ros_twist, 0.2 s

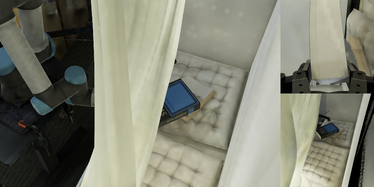R 560 154 155, 91 42 -2, -1 -1 -100, 40. Camera 981 -528 1299, -31 51 -80, 85 53 0

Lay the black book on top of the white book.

twist: {linear: {x: 0.025, y: 0.211, z: -0.004}, angular: {x: -0.07, y: -0.02, z: -0.08}}
gripper: {position: 0.001}
